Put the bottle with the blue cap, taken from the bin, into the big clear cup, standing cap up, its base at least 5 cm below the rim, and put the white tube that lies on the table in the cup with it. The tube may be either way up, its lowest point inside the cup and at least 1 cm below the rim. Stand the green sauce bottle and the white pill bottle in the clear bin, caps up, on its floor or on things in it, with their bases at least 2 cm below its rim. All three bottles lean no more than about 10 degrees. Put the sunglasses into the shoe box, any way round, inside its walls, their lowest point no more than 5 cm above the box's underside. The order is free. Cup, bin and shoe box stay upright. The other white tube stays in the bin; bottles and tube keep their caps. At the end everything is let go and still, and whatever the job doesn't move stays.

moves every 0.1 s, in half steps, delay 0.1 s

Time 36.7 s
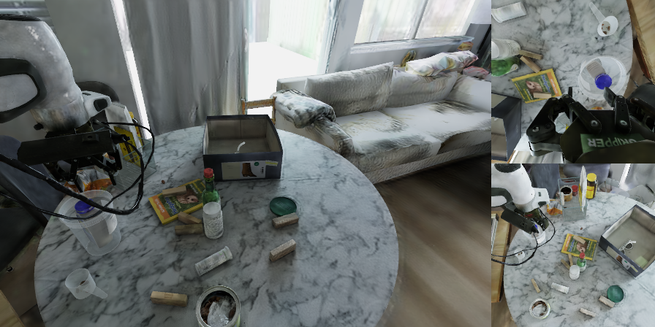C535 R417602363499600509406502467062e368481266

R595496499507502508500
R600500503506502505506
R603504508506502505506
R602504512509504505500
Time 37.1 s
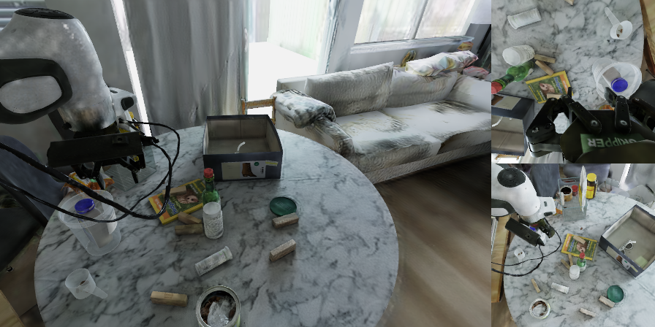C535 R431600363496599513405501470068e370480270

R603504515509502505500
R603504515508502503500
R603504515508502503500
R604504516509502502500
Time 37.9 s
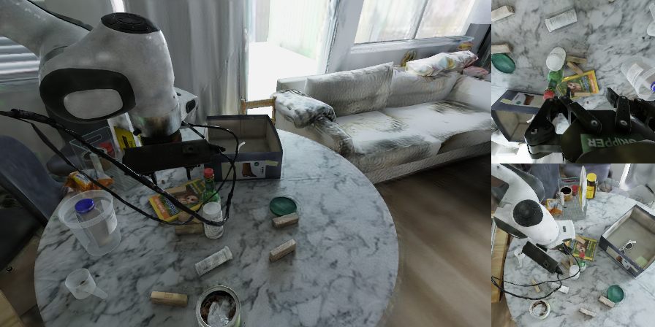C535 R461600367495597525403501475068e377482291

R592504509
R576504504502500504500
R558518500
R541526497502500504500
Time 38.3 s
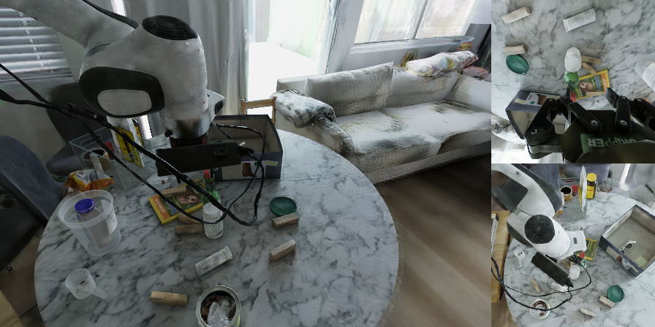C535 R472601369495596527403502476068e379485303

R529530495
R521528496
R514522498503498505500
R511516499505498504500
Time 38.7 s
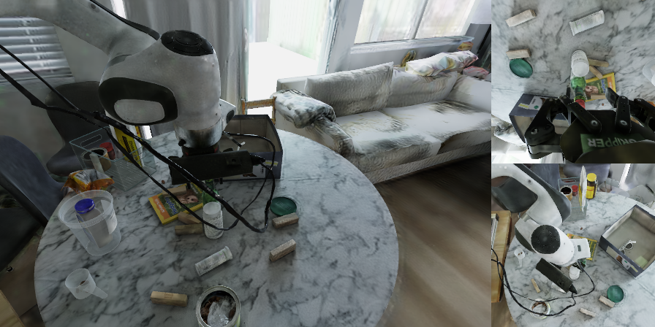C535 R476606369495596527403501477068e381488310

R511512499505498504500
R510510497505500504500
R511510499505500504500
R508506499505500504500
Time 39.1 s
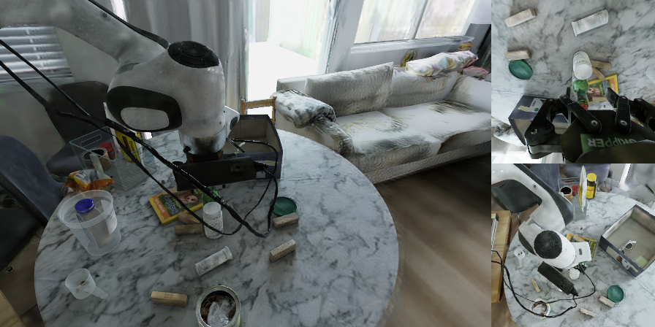C535 R477609369495596528403501477068e383489313

R506500499
R504496498
R501492498
R501492498505498504500
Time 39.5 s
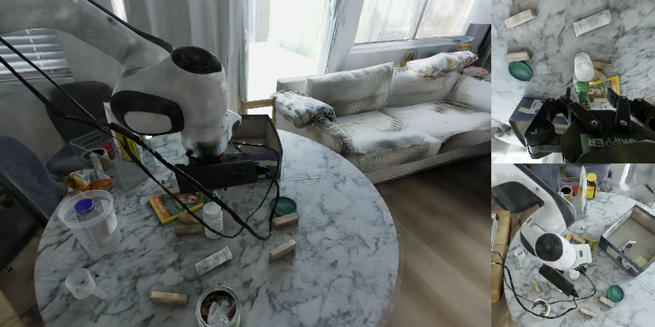C535 R478610369495596528403501477068e383490314

R500492497505498504500
R500492497
R500494497
R497496500
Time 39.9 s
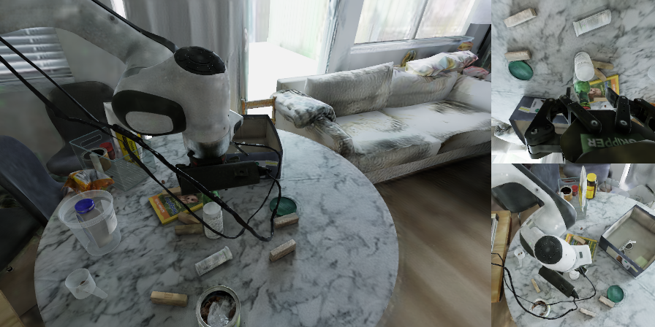C535 R478609369493595530403500477068e384490314

R496496502
R496498502
R496498502
hold
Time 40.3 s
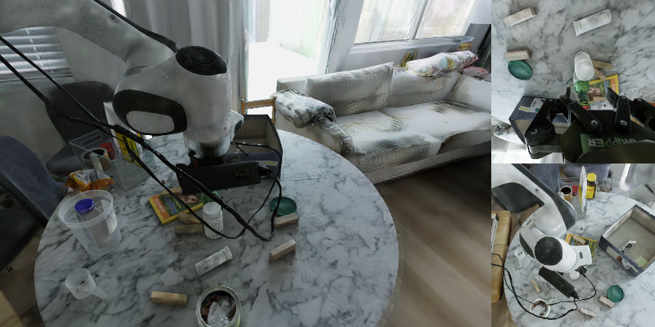C535 R478609369493595530403500476068e384490314

hold
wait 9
R498514496
R498524496
R499554494
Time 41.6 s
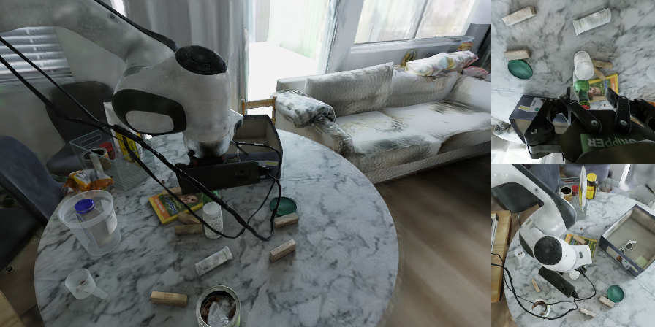C535 R478609369492595530403500477068e384490314

R502580494
R509598492
R515600491495500496500
R518592494494500495500
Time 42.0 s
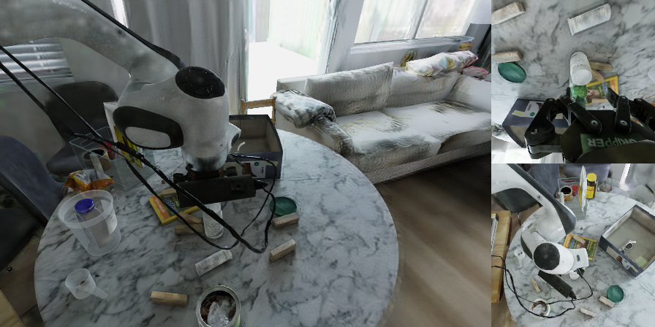C535 R475619368491594532403498477068e386492317

R521564496495500493500
R521540499497498495500
R520522501
R522512502
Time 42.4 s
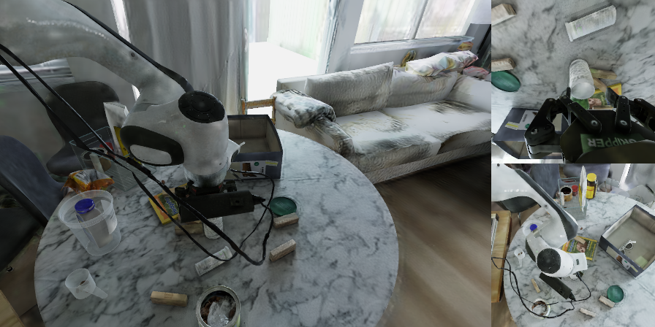C535 R475625368491595531403498477068e388495321

R522510502499500494460
R522510502498500496460
R517512501498500496460
R513512500497500498460
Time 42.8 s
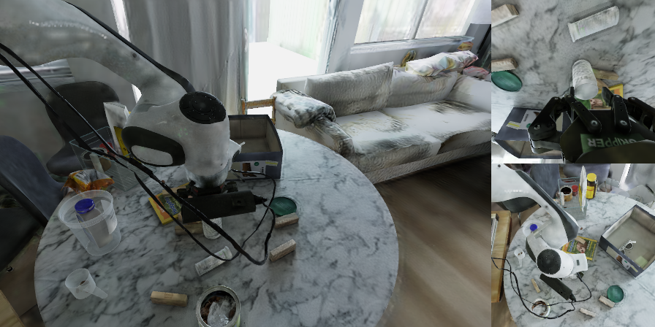C535 R477626368492595531403499477046e388496321

R507510501497500498460
R504510498498500499460
R502510497498500499460
R501510496
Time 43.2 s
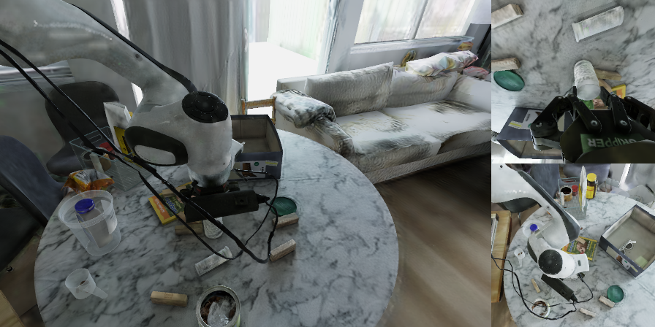C535 R478626368493595531403500477046e388496321

R500510497
R500510497
R498510496
R498470483
R496430469
R490386458497508500490
R479348455500518500490
R467366471505516504490
R440364483508518506490
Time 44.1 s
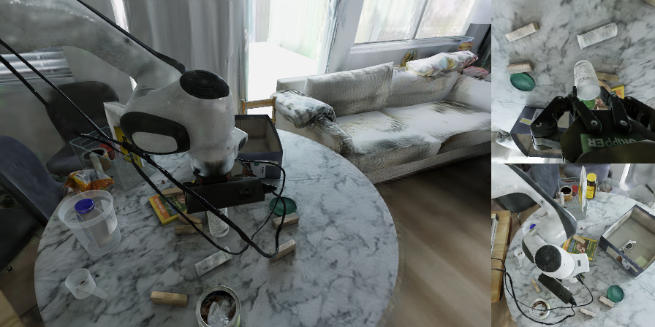C535 R482612363498596527402503480046e385491313

R420368488507520508490
R397372505505522509490
R378374525507524508490
R394410521509518507490
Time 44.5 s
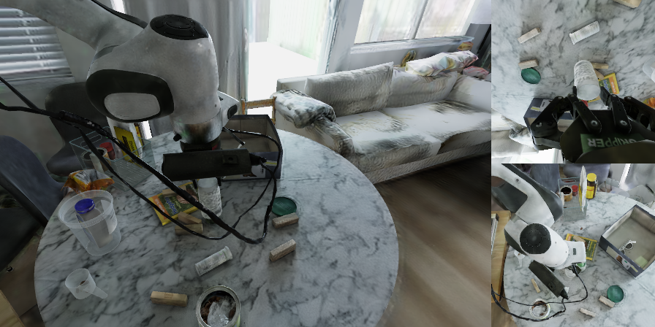C535 R475595364499596527401502490046e380484298

R395438529509516505490
R401462531506516505490
R401472538503518505490
R400482548502518504490
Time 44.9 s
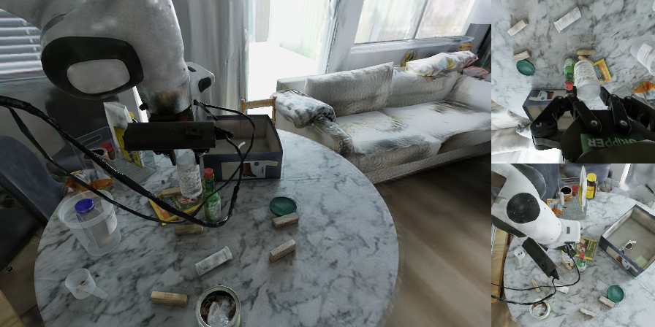C535 R463587371500595530400501497046e375481285

R403486551503518502490
R406490551503518502490
R407494549502520501490
R407496549502520501490
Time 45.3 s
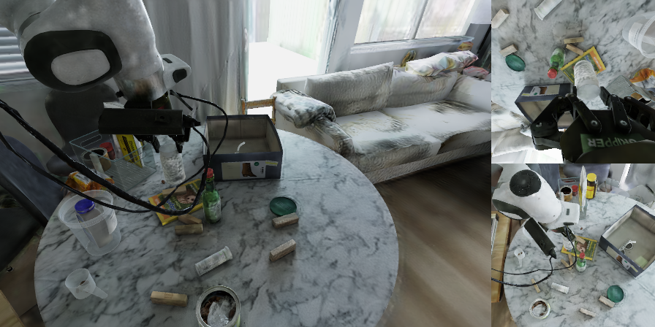C535 R452587382502595530400501505046e373480283

R410496549502518501490
R410496549502518501490
R413496548502518501490
R415496550502520501490
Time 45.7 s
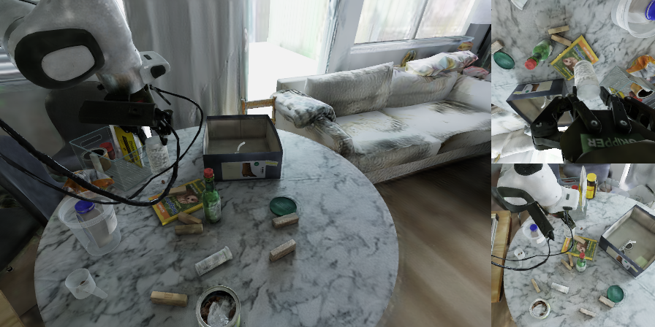C535 R440587392505595530401501512046e371480285

R417498549500520503490
R419500551499520502490
R423502552500518500490
R425502556498518499490
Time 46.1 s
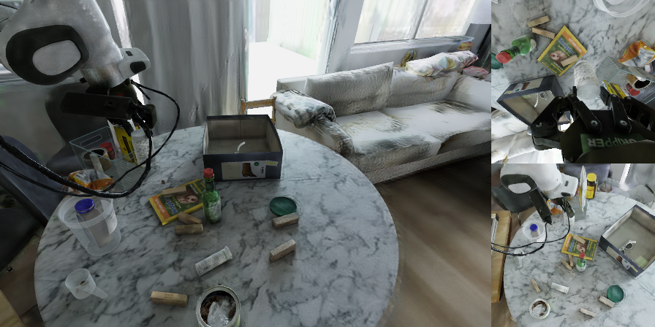C535 R428587401506595531402500520046e369480287

R427502557498520499490
R430500559498520499490
R433498562498520499490
R435496563498520499490
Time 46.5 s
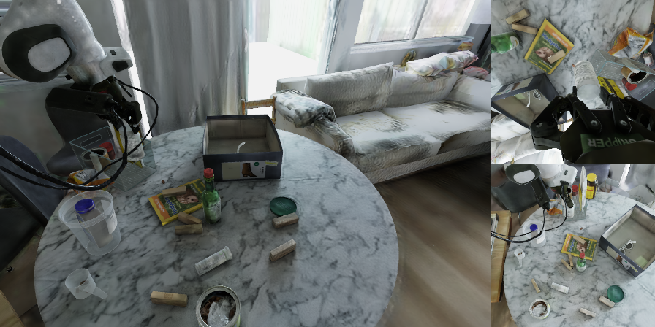C535 R416589410508595530404499527046e368480292

R436496564500520497490
R435496566500520497490
R435496566500520497490
R437496567500520497490
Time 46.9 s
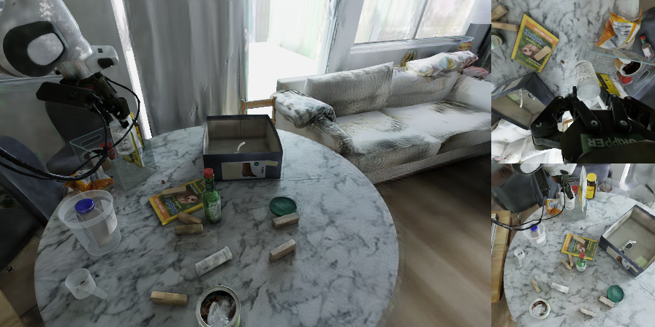C535 R405589420510595529406499535046e366481298

R437496567500520497490
R439494564498520499490
R446494559498520499490
R461492543497516498490
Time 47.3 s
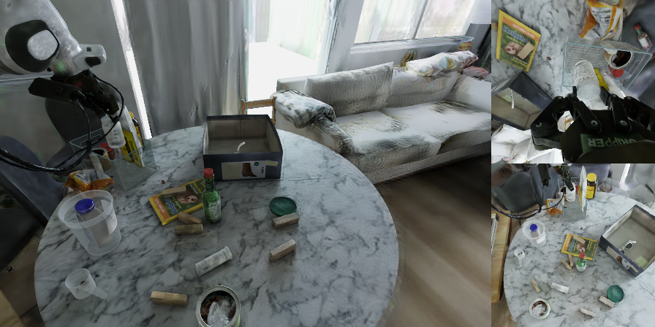C535 R394591431511595530409498542046e365483305

R470490535495514496490
R476488527495514496490
R480486522495512496490
R484486518497512495490
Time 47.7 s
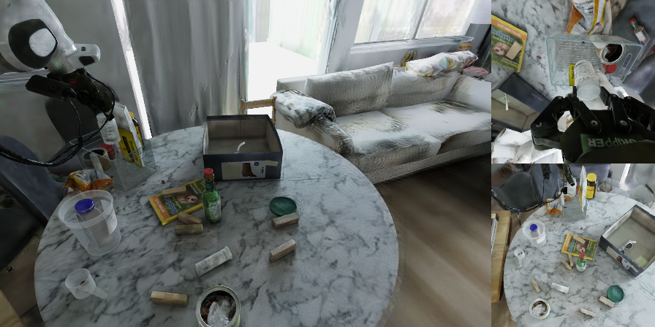C535 R388591437512595529411497546046e365485310

R487486513497510495490
R491486508497510495490
R491486505497508495490
R492484504497508495490
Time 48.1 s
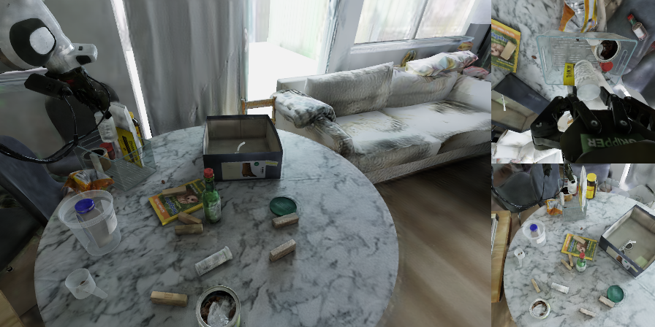C535 R386592440513595529412497548046e364486312

R492484504497508495490
R496484502495508496490
R500484497497508495490
R505484494497506495490
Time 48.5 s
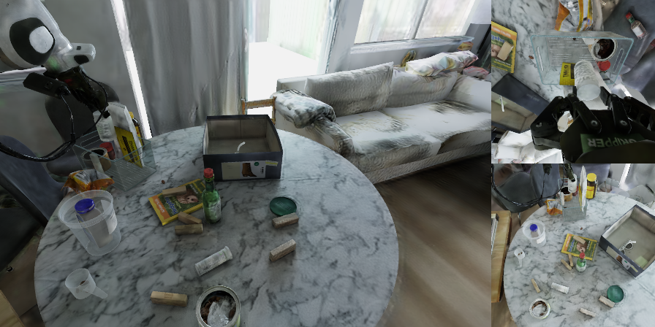C535 R384592442513595528413497549046e364486314

R506484492497506495490
R506482489497506495490
R506482489497506495490
R505482491498504496490
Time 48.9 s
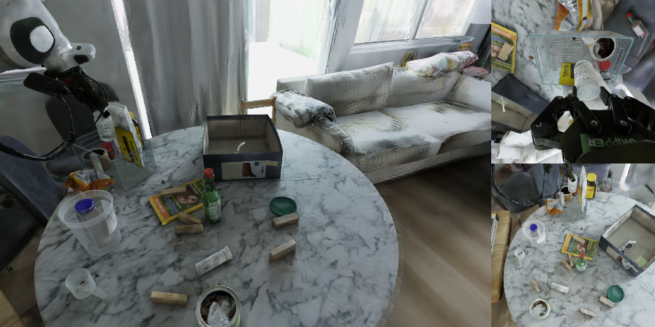C535 R384592442514595527413499550046e364486314

R505486491
R506490489
R506492489
R502496491
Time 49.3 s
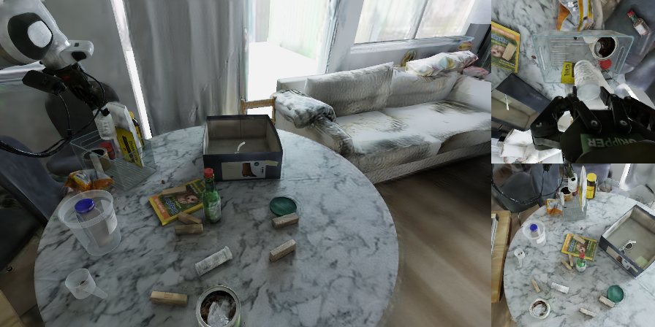C535 R384590441516595527414500551046e364486314

R499500492
R498502493
R497504495
R498504496
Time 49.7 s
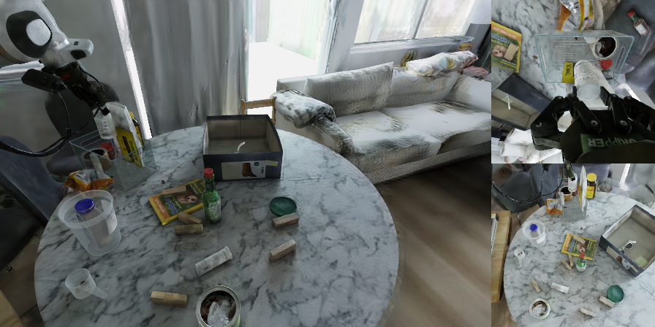C535 R384590441516595527414500551046e364486313

hold
hold
hold
hold
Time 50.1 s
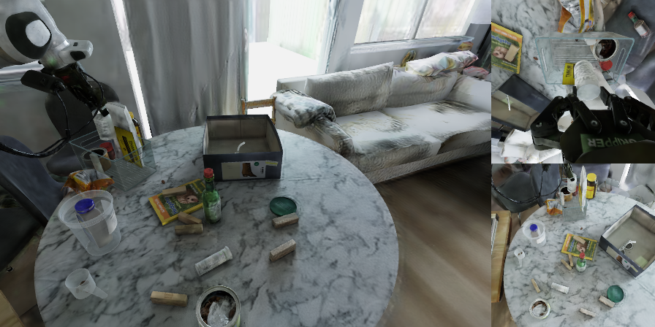C535 R384590440516595526414500551046e364486313

hold
hold
hold
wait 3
R500528503
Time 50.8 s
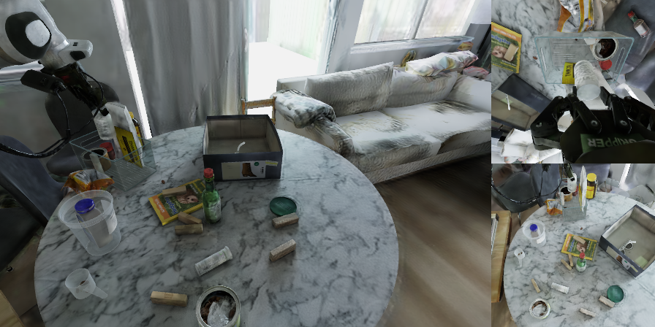C535 R384590440516595527414500551046e364486313

R502556504
R502584504
R504604508
R505612509
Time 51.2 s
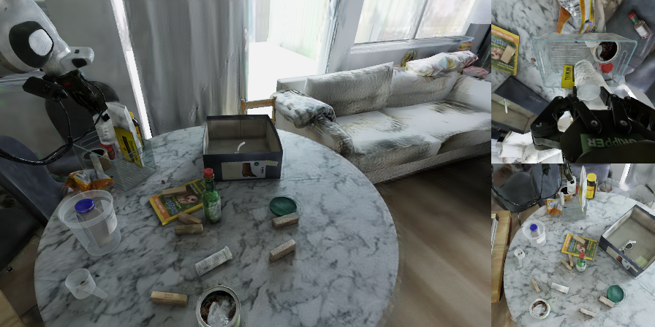C535 R384598440515595527414500550046e364487315

R504612511
R506610512
R506606512
R506594512
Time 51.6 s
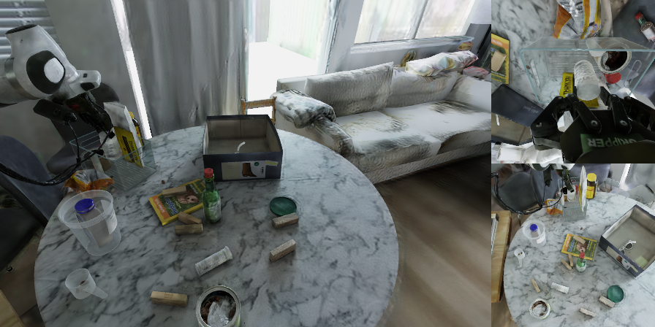C535 R384613440515595527413500550046e364491323

R506582512
R506564512
R504550511
R504532511
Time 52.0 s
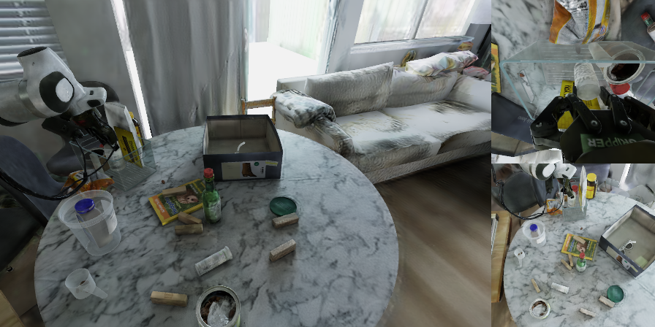C535 R384623439515595527414500550046e364495328

R504518511
R504510511
R504508511
R504508511
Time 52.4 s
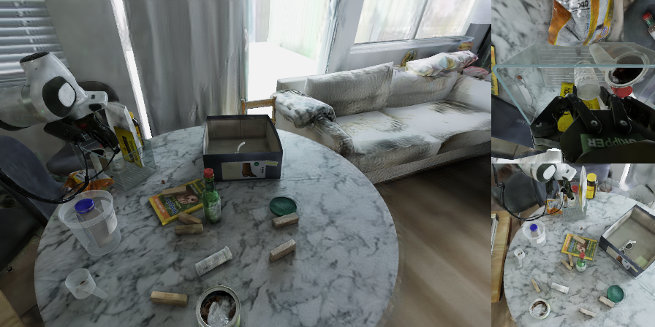C535 R384625439515595527414500550046e364496329

R504508511
R504508511498502499516
R504508511498500499516
R502508507498500499516
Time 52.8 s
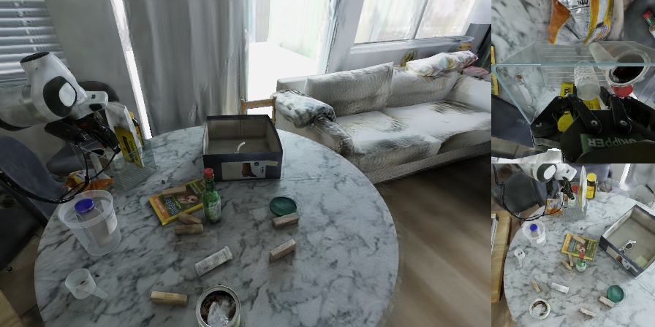C535 R384625440516595527414500551052e364496330

R502506504498500499510
hold
hold
R500496497
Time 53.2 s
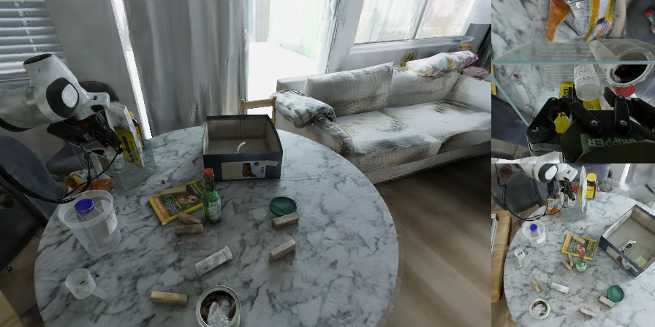C535 R385626441516595527414500551062e364497331

R498496496
R499498494
R499498494
R499498494
R503456492499502502500
R505414491
R529394467493504509500
R553392440485506516500
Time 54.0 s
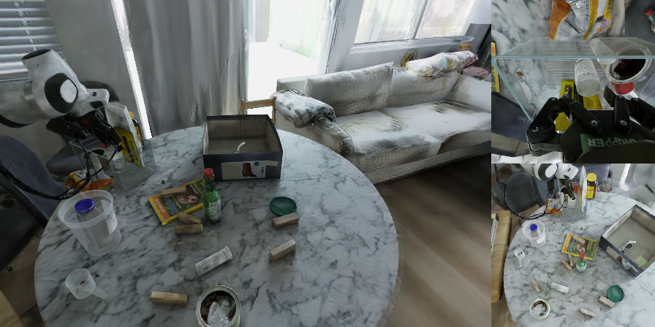C535 R386620441517595525415501552062e365495328

R567422423484506520500
R572452416484504520500
R563480417487504520500
R556496417487502520500
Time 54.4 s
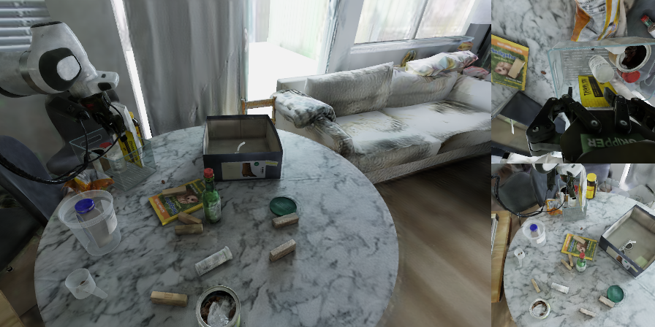C535 R399609431511598516418500557062e368489319

R551498420487502520500
R552494421488502518500
R554490423489502520500
R554488423489502520500
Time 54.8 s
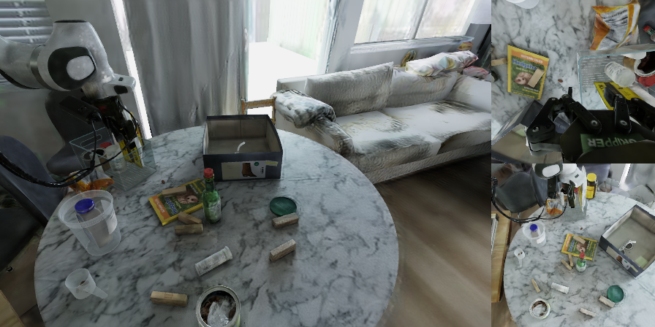C535 R409609420504600507420499560062e371488316

R555488424489502520500
R557488425489504520500
R559488429491504518500
R561486433492504519500
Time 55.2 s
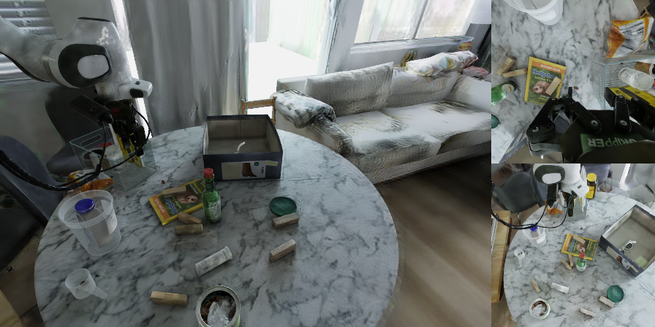C535 R419609408497600499423498564062e374487313

R561486436492504519495
R563486437492504519495
R563488440492504519500
R563490443492504519500
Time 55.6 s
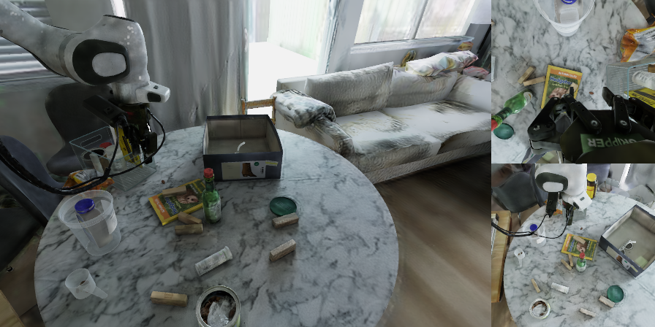C535 R429607397490599493426498567057e377487312

R565492444491504521500
R565496447491504521500
R568500449491504521500
R570502451492504519500
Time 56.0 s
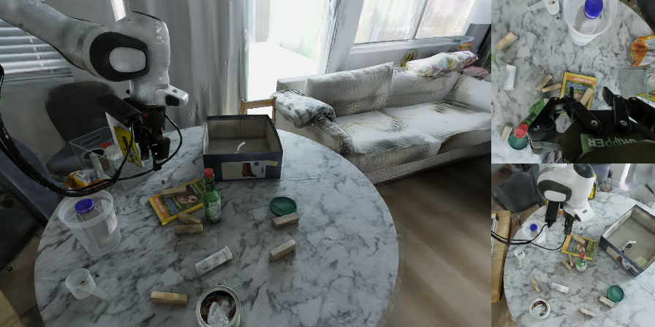C535 R439604385482597486429497570057e380488311

R570502453492504519500
R570502453492504519500
R570502453492504519500
R573502453492504519500
